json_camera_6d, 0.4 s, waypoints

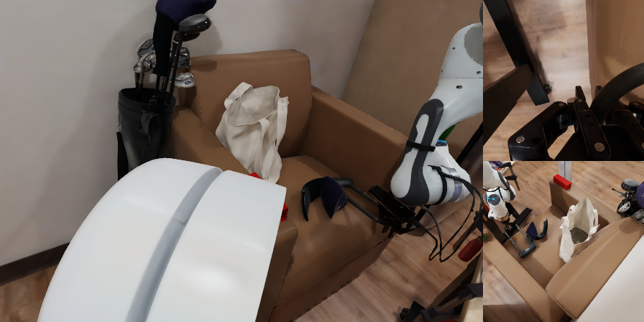R 490 237 913, -4 84 54, -42 -50 75, 20. Camera 482, 9 -79 -60
{"arm": {"position": [0.490, 0.237, 0.913], "rotation": [-0.906, 0.193, -0.377, -0.422, -0.502, 0.755], "gripper": 0.020}}

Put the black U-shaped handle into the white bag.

{"arm": {"position": [0.481, 0.117, 0.868], "rotation": [-0.899, 0.187, -0.396, -0.433, -0.519, 0.737], "gripper": 0.000}}
